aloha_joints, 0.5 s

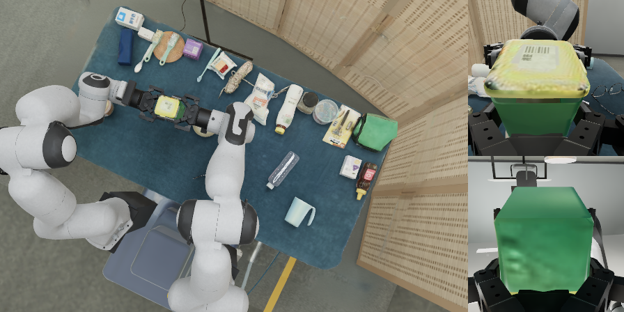R joints 21 39 1 -107 100 91 -12, 496 214 207, -22 97 9, -98 -22 0, 75. L joints 33 25 -5 -128 -71 94 108, 490 237 165, 21 -96 -17, -98 -21 1, 69. Camera 341 -152 1405, 9 5 -99, 49 -87 0
[0.572, 0.438, -0.092, -2.240, -1.233, 1.638, 1.892, 0.81, 0.364, 0.686, 0.019, -1.868, 1.743, 1.587, -0.210, 0.88]

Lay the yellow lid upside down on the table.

[0.572, 0.441, -0.091, -2.239, -1.233, 1.641, 1.894, 0.34, 0.369, 0.627, 0.028, -1.893, 1.752, 1.608, -0.176, 0.41]
